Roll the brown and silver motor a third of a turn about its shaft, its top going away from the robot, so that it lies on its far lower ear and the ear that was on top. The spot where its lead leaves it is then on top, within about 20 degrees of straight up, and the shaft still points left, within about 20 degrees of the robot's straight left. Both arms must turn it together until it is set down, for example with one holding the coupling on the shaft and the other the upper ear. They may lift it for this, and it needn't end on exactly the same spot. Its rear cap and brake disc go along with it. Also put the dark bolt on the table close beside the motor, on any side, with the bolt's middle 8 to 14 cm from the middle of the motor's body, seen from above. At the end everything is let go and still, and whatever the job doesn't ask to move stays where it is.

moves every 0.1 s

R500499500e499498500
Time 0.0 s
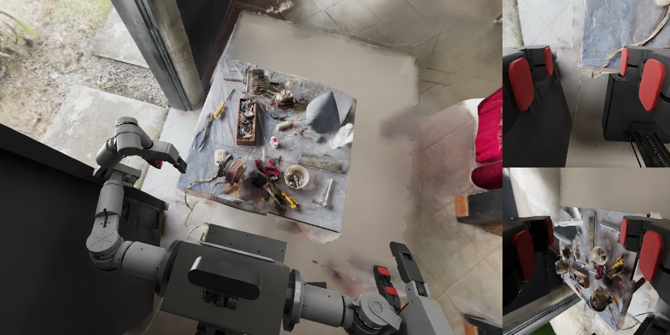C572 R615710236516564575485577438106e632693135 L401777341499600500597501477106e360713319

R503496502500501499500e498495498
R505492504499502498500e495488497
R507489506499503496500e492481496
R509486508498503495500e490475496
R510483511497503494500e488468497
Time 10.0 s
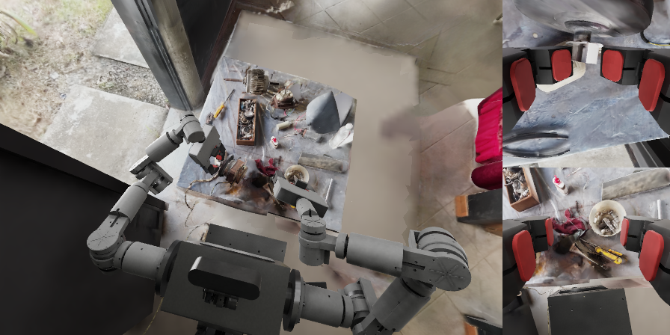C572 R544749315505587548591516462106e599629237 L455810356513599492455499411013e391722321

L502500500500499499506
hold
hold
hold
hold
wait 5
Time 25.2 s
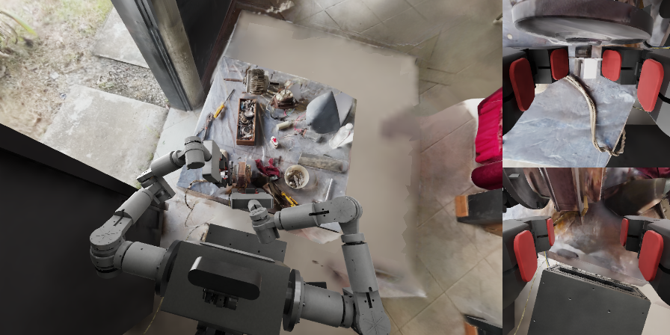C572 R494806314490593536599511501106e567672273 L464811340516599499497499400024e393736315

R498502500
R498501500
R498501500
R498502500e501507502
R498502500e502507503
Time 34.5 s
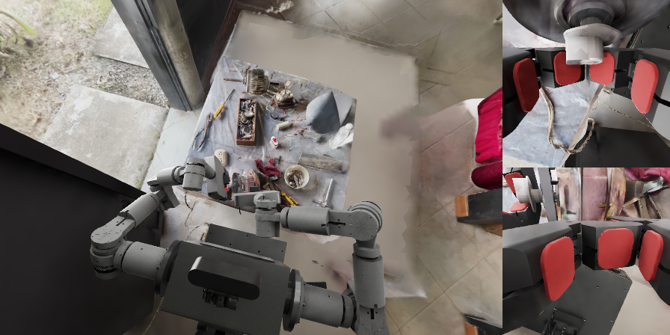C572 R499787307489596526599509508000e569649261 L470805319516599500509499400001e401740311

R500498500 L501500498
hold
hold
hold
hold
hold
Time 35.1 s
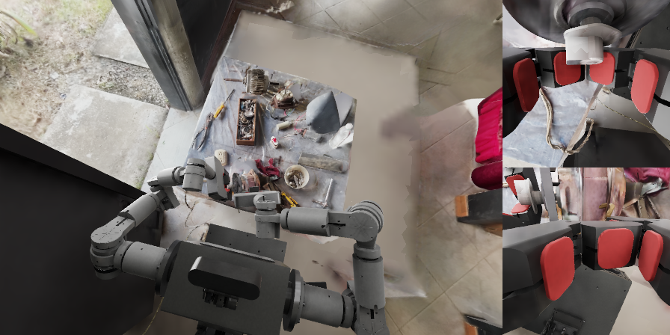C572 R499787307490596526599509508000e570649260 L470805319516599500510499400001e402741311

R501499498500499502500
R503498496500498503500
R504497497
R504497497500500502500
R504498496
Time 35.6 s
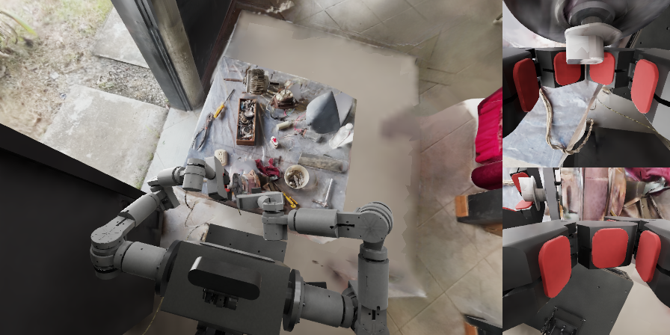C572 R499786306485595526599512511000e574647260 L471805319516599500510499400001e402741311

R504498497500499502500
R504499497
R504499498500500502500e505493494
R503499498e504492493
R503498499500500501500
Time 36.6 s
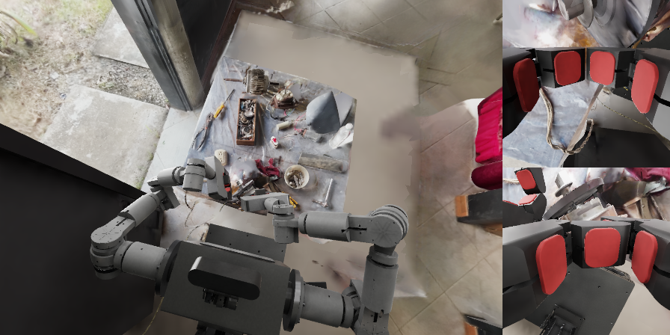C572 R501784304480594527598517514000e580643257 L471805319516599501510499400001e402741311

R503500498
R502500498500500501500
R502500498
R502500498499500501500e501495495
R502500498e501495495
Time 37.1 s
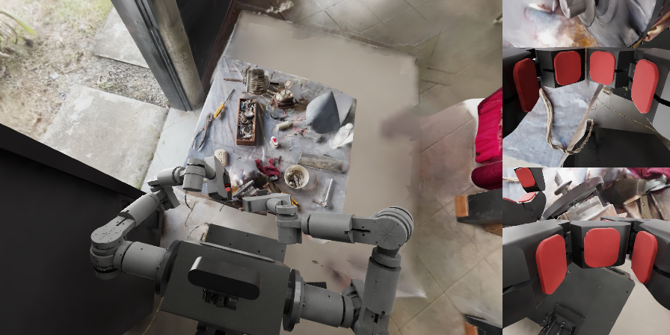C572 R502784303478594526597518514000e581642256 L471805319516599501510499400001e402741311

R503500498500500501500
R503500498
R502501498
hold
hold
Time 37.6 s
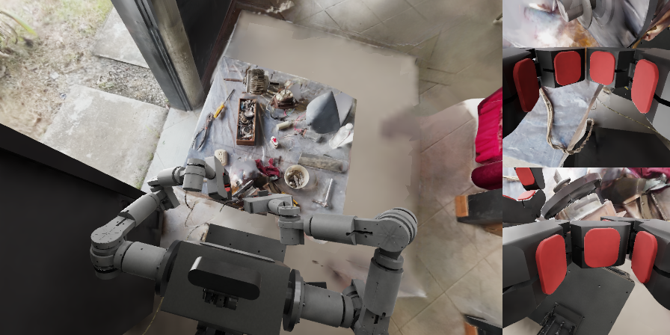C572 R503784302478594526597519515000e582641255 L470805319516599501510499400001e402741311

hold
hold
hold
hold
hold
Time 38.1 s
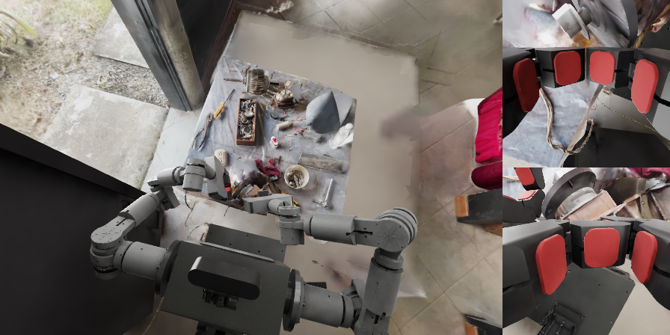C572 R503784302478594526597519515000e582641255 L471805319516599501510499400001e402741311

hold
hold
hold
hold
hold
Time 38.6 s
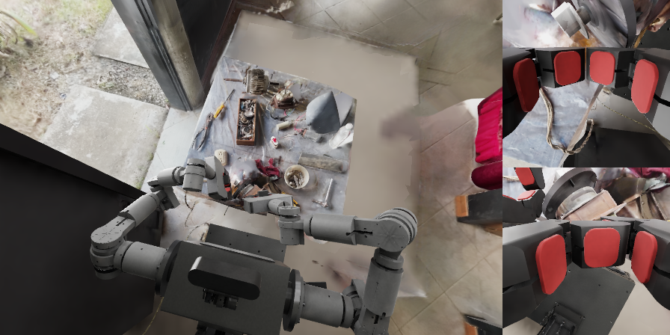C572 R503784302478594526597519515000e582641255 L471805319516599501510499400001e402741311

hold
hold
hold
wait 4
R500495500500501501500 L498500502500504500500
R500490500 L496499504500508501500
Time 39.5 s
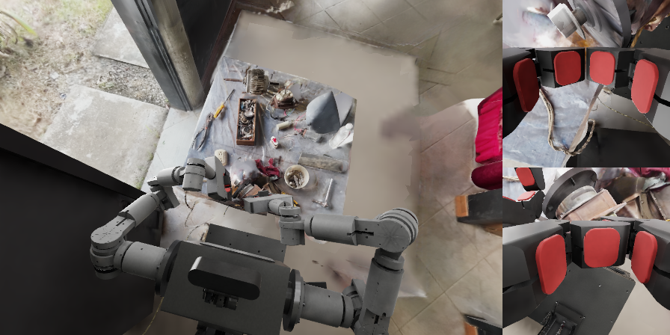C572 R503783302477594526597520514000e582640254 L471805319516599500505499400001e402740312

R500489501499501501500 L496499504500509501500
R500493501 L497499503500505501500
R500495500499502500500e497496496 L498500503500505501500
R500494499499503500500e495494494 L499500504500506501500
R499493499499503500500 L499499504500506501500
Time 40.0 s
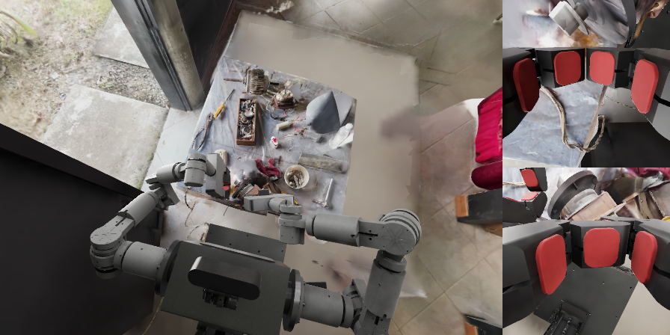C572 R503779302477594525597521510000e584639253 L469805321514599498493499400001e401737313

R499493499499503500500 L498499504500505500500
R500494499499502500500 L499499503500505500500
R500495499499502501500 L499500503500505501500
R500495499e497494494 L499500503501504501500
R500497500500501500500e495494493 L499500502
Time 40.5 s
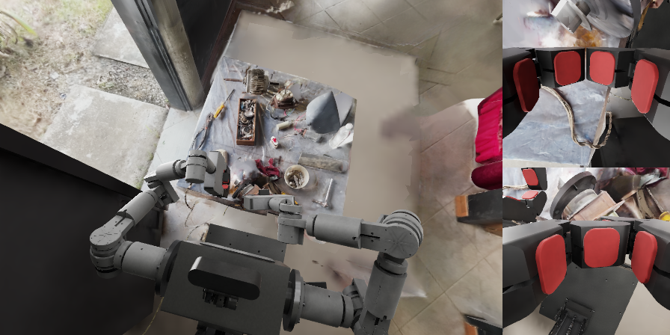C572 R503777301478594525597522506000e584638252 L468805323513599498486499401001e400736315

R500497500499502500500 L500500502500503500500
R499497499499503500500 L500500502500504500500
R499496499 L500500503500503500500e504501498
R500497499499502500500 L500499503500503500500e505501498
R500497499 L500499502
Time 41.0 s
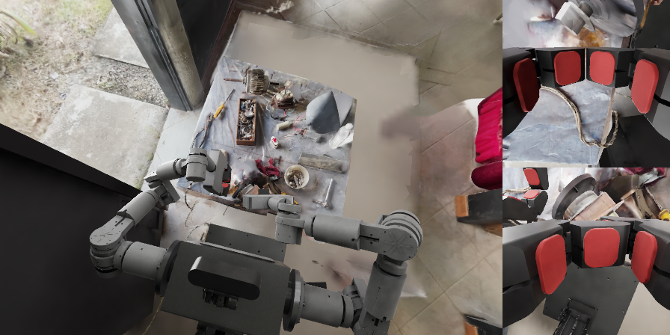C572 R503775301478595524598522502000e582637251 L469804325513599498480500402001e401735315

R499498499499502501500e495495494 L499500502500502501500
Re494494493
R500498500500501500500 L500500501500502500500
R500497499499502500500 L500500501500503500500
R499497499 L500500502
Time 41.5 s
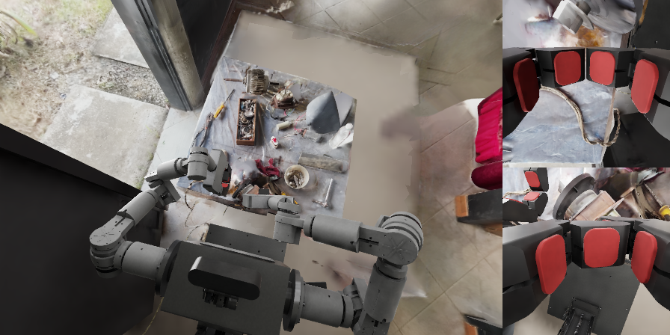C572 R502774301478595524597523499000e581635249 L468805325512599497476500403001e401735315

R499498499499501500500 L500500502500502500500
R500498499499502500500 L500500502500503500500
R500498499e496496494 L500500502
R500498499500502500500e495495494 L500499502500502501500
R500498499 L500499502500503501500
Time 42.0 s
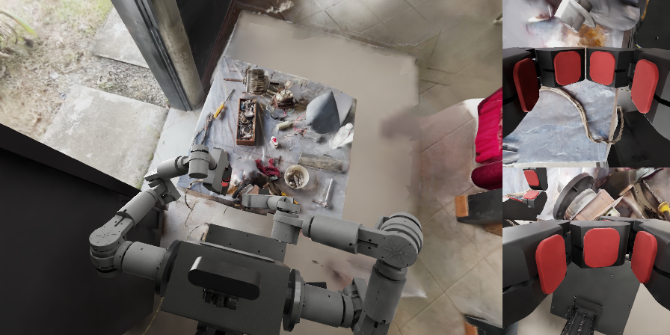C572 R503773300479595523597523495000e580634248 L468804326511599496473499404001e401733315

hold
hold
hold
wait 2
R497500498498505501540 L500504505500507500540
R495500496496509502540 L501507510501514501540
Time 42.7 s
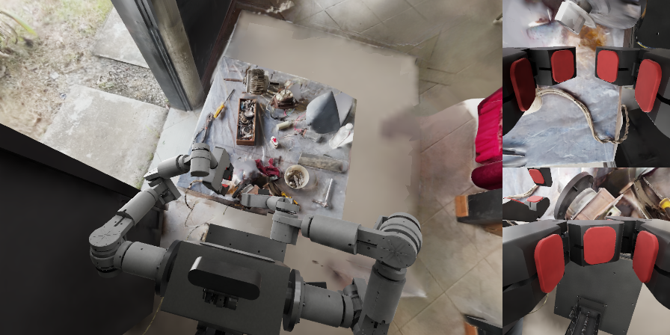C572 R502773300479595522597524490007e579634247 L469805327510599495464499407025e402732316

R496500497497506501540 L502504507501510501540
R497500497498504501540 L503506505500509500540
R497501496497506501540 L505510505500511500540
R497501497497507501540 L505510505500511501534
R496501497498506501532e491497495 L507510504500510501530
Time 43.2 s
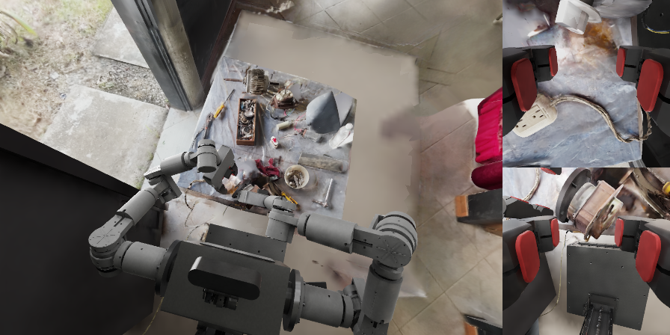C572 R500773298480596520595525479098e577634248 L470810330508599494447499415101e403730317

R497500497498506501517e491497495 L509510501500510500512e510503496
R497500497498505501505 L509510500500509500500e510505495
R497501497498504501500 L508507501501508500500
R498500498498504500500 L508506499500505500500
R499500499498503500500 L508505497500503500500
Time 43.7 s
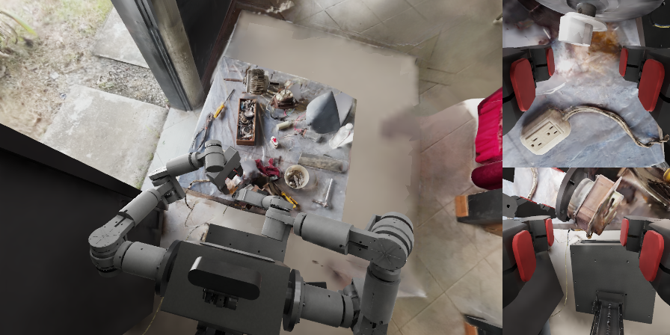C572 R498773297480596519592525470106e574634247 L475813330507600493436499423106e407730315

R499500499499502500500 L507504496
R499500498499502501500e495497496 L506503496500502500500
R499500498499502501500 L506503497
R499500499499502500500 L506503498500502500500
R498500500 L505502498
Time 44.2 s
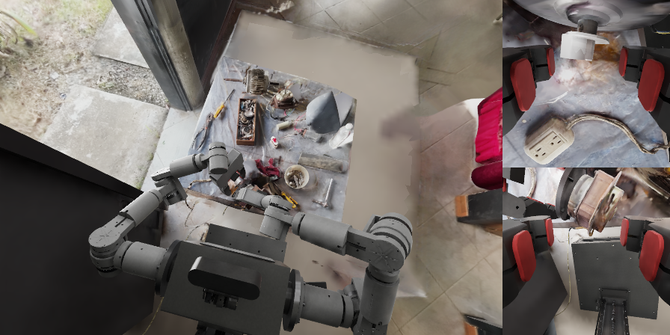C572 R498773297480596518591525466106e573634246 L478815328507600493434499425106e410730315

R499501500500502500500 L504502498500502500500e505505496
R500501499 L504502498e505505496
R500500499499501500500 L504502498
R499500499 L503502498
R499500499500501500500 L502501498500501500500
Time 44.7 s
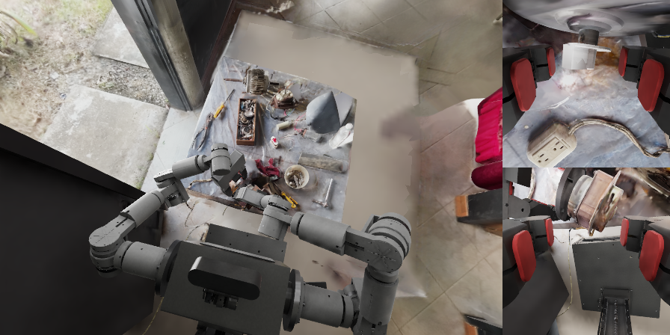C572 R497773296480596517590525464106e572634246 L480816327507600493433499426106e412731313

R499500499500502501500 L502501498
R499500499499502501500 L502501499
R499500499499502500500 L502501499
R499500499499502500500 L502500499
L502500498
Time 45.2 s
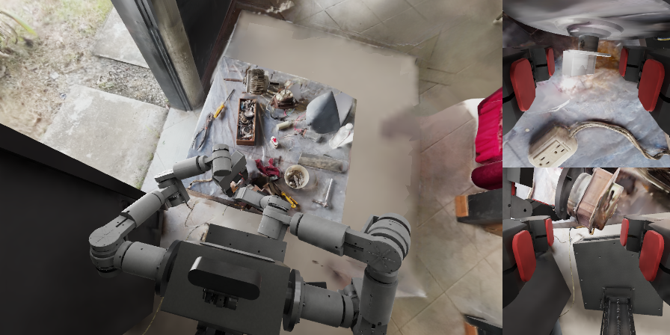C572 R497773296480596517589525462106e571633245 L481816326507600493432499427106e413731313

R499500499499502500500 L502501498
R499500499499503500500 L501501499
L501501499
R499500499499502501500 L502501499
L502501498
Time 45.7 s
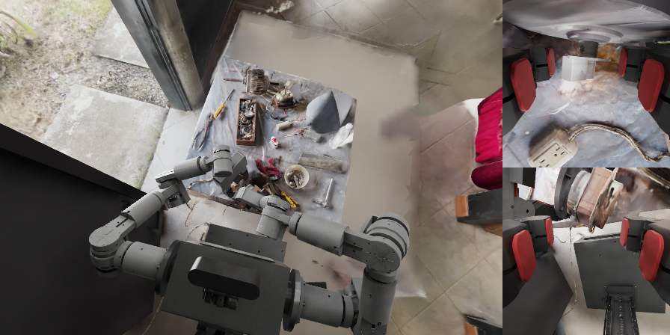C572 R497773295480597516588525459106e571634245 L482817326507600493432499427106e414732313

R499500499499503500500 L502500498
R498500499499503500500e495499497 L501500499
hold
hold
hold
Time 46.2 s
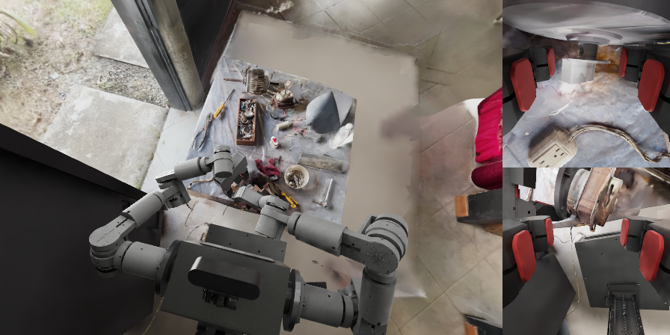C572 R496773295480597516586525456106e570633245 L482817325507600493432499427106e414732313

hold
L500500500500500500492
L499500501500500500495
L498500502500500500492
L498500501500500500492
L499500501500500500492
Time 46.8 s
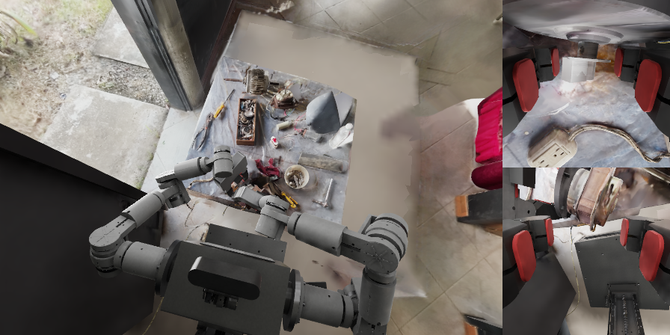C572 R496773295480597516586525456106e570633245 L482817326507600493432499426074e414732313

L500500501500500500492
L500500500500500500492
L500500500500500500492
L500500500500500500492
L500500500500500500492
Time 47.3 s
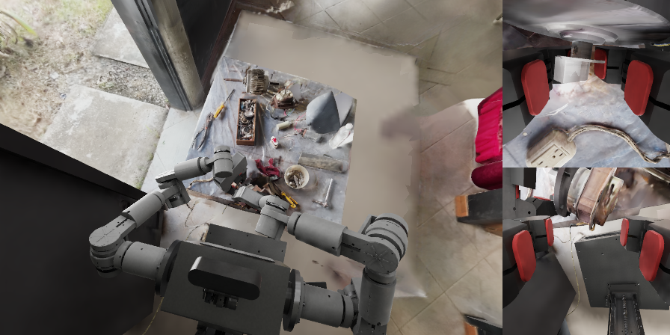C572 R496773295480597516586525456106e570633245 L481817325506600492432499427029e414732313

L500500500500500500494
L500500501500500500492
L500500500500500500492
L500499500500500500496
L499501500500500500495
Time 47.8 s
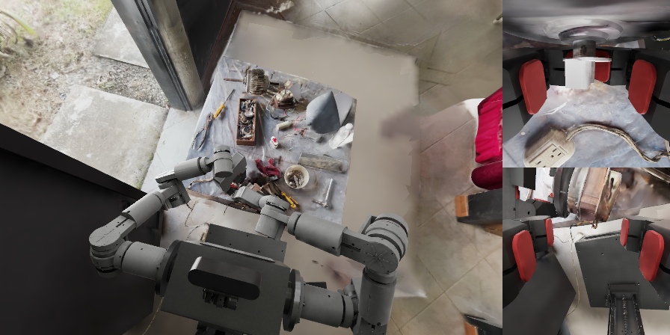C572 R496773295480597516586525456106e570633245 L481818325506600492432498426002e413732313

L501500500500500500496
hold
hold
hold
L500500500500500500506
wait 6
L499502501
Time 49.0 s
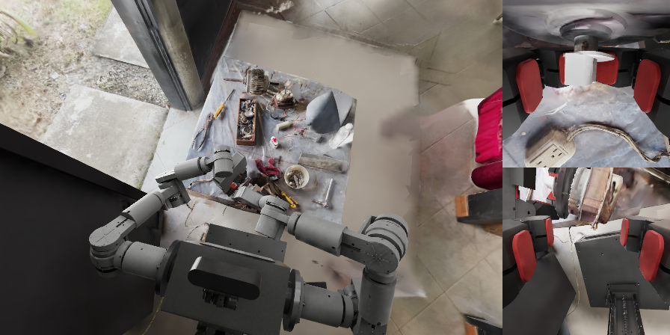C572 R496773295480597516586525456106e570633245 L481818325506600492432498426001e414732313

L499503501
L499503501
L499503500
L499503501
L499502501
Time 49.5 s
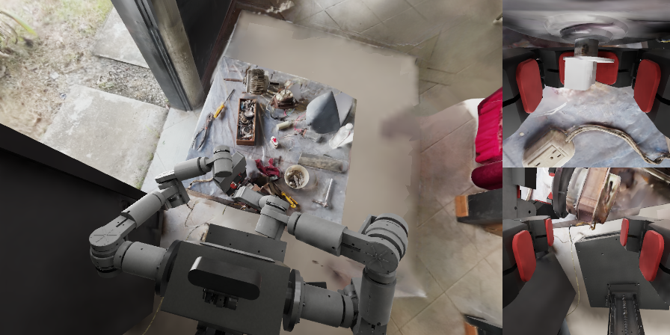C572 R496773295480597516586525456106e570633245 L480819326506600493433498426001e413733312

L499502501
L498502501
L498502501
hold
L499501500
L498500501
L498500502
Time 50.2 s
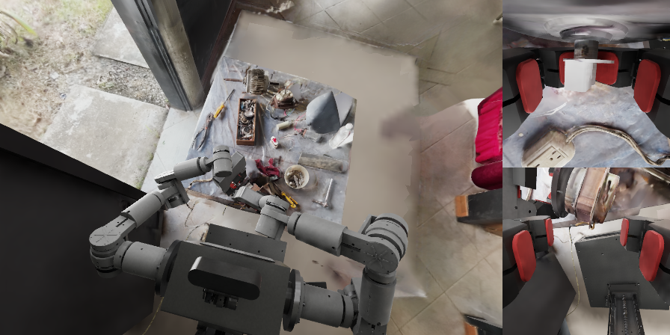C572 R496773295480597516586525456106e570633245 L480820326506600492432499426001e412733312

L498500501
L498500501e500504498
L498500502e500504498
L497500501
L498500501
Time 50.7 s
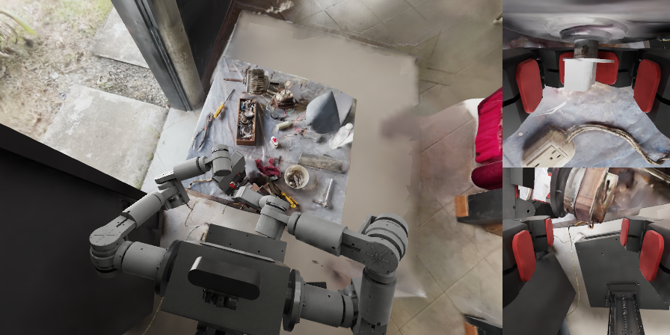C572 R496773295480597516586525456106e569634245 L479820327507599492432499426001e412734312

hold
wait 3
R495502500500501501500 L497500502
R489503500500503501500 L495500504
R491502500 L496500503
R491504500499502501500 L496500503
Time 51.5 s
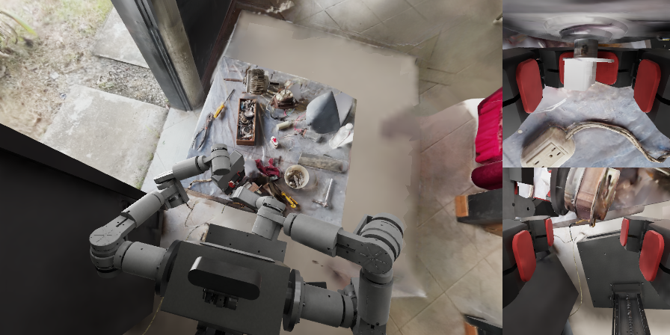C572 R493774295480597516585526454106e567634245 L478820328507599492432499427001e411734312

R489506501499503501500 L495500504
R487507500499504501500 L494500505
R489506500 L495499504
R490507500500502501500 L496499504
R490509500500503501500 L495500505500499500500
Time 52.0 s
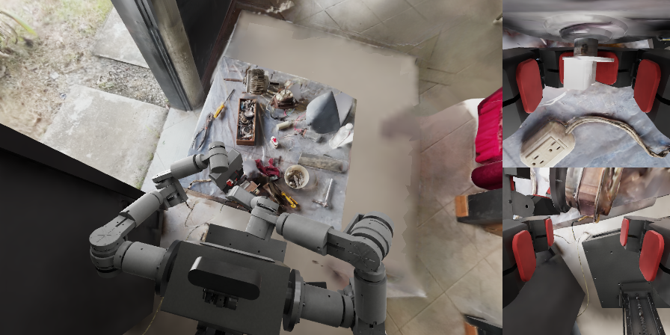C572 R487777296479596517582527449106e562636246 L476820330507599492432499426001e409734313

R489510500500503501500 L495500505
R489510500500503501500e494507506 L495500504
R491508500e497507507 L496499503
R493508501500501501500 L496500504
R492511500499502501500 L495500504
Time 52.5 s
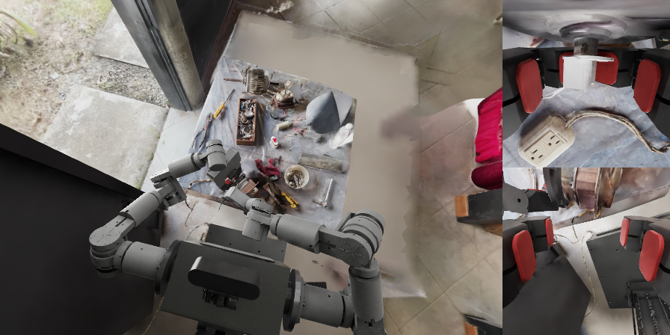C572 R483781295478596517579528446106e559639248 L474819332507599492433499426001e408734314

R492512500 L495500504
R492513499500502501500 L495500504
R492512500500503501500 L496499504
R493512500e501512513 L496499504
R494512500 L495500504500499500500
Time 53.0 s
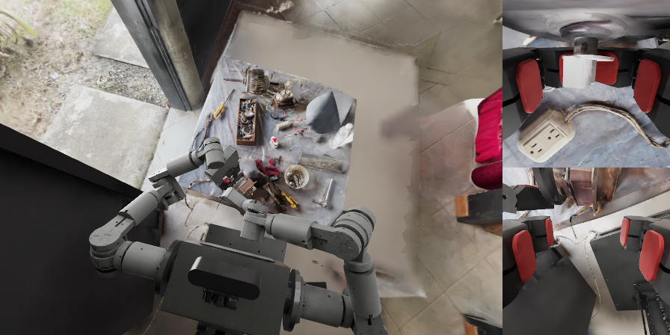C572 R478788296477596518576529442106e556644252 L471819334507599492433499426001e406733314

R495512500500501501500 L496500503
R496511500 L496500503
R496509500 L497500503
R497508500 L497500502
R498507500500501500500 L498500502
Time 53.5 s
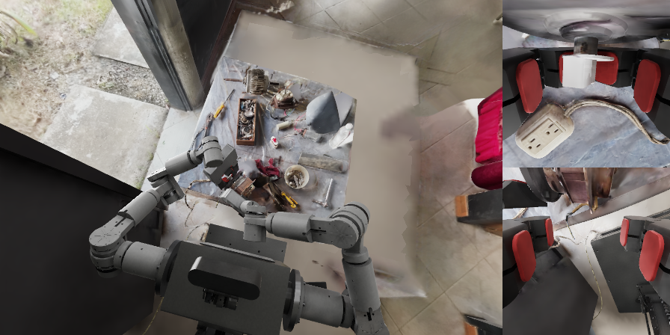C572 R476793296476596518575530441106e557649257 L469819335507599492433498425001e404733315

R498507500 L498500502
R498507500 L498500502
R499506500 L498500502
R499505500 L498500502
R499505500 L498500502
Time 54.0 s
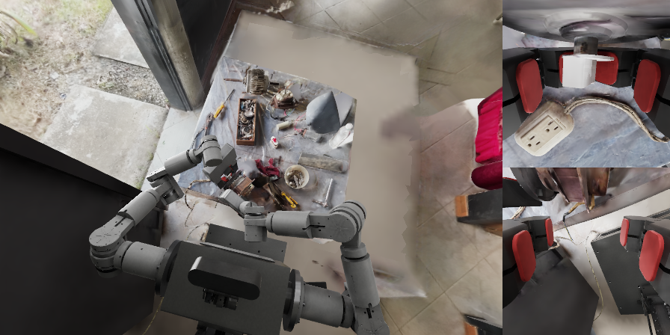C572 R476796296477596518575530441106e558654261 L468819336507599492433498425001e404733315

R499505500499501500500 L498500501
R499504500 L498500501
R499503500 L499499501
R499503500 L499499501
R500503500 L499500501
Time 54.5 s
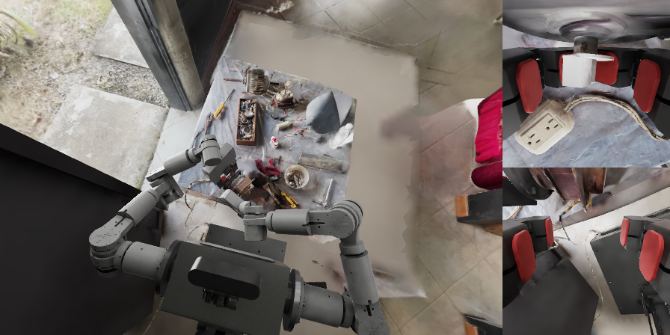C572 R475798296477596517574529440106e559657263 L468819337507599492433499425001e403733315

R500503500 L499500501
R500503500 L499500501
R500502500 L498500501
R500502500
R500503500 L499500501
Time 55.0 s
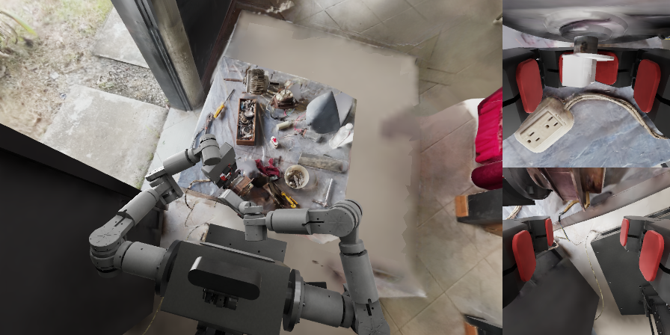C572 R475799296476596517574529440106e559658264 L467819337507599492433499425001e403733315

R500503500
R500502500 L499500501
R500502500 L499500501500499500500
R500503500e505506505 L499500501
R500503500e505506505 L499500501
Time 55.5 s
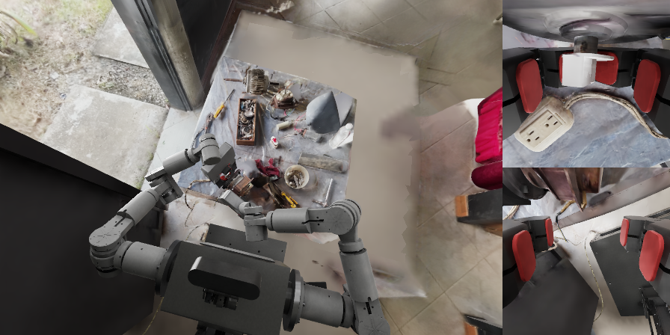C572 R475801296477596517574529440106e559660265 L467819337507599492434498425001e403733315

hold
hold
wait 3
R502505501
R505511501
R506513501
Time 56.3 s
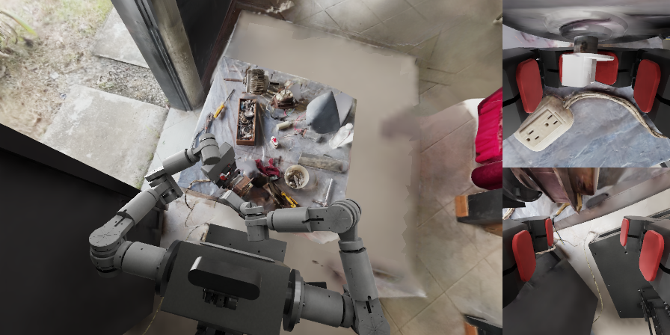C572 R477804296477596517574529440106e560662266 L467819338507599492434498425001e402733316

R505513501501500500500
R503510501
R503509504501500500500e506513508
R504510507502501500500e508516510
R505510507
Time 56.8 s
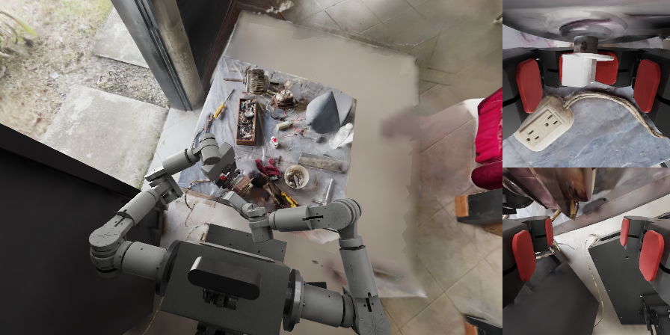C572 R478809298477595520574530440106e561666268 L467819338507599492434498425001e402733315

R506506507502498498500 L499500500500497500500
R508503507503495497500 L498500501500494500500
R510502507503493496500e508510507 L497500501500492500500
R511500507503492496500e510512508 L497500500500490500500
R512500508504491495500 L497500500500489500500
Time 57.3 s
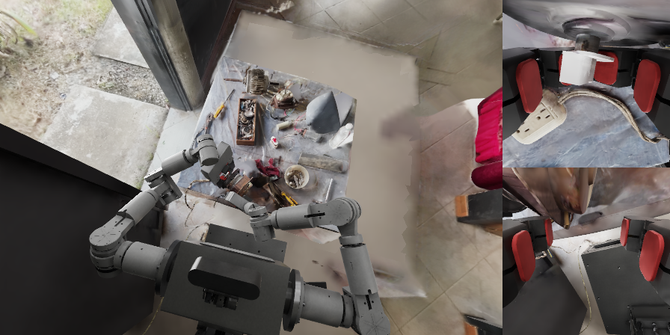C572 R482811301480596522582528450106e564669271 L466819338508599493445499417001e401735315

R512500510504491495500 L497500501500488500500
R508500507503494496500e505506504 L497500500500491500500
R508499508503494496500e506508504 L498500500500492500500
R510499510503492496500 L497501500500490500500
R509500509503493496500 L498501500500490500500
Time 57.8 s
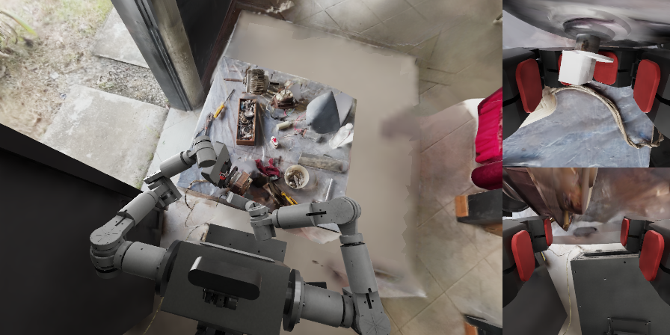C572 R487810305484596525590524465106e565671272 L464819339508600495461499408001e400737314

R509500509503494496500 L499500499500491500500
R510499509503492495500 L499500499500491500500
R511499509503492495500 L500500499500490500500
R511499510503493496500e506505503 L500500499500490500500
R511498511503492495500e506506504 L500500499500490500500
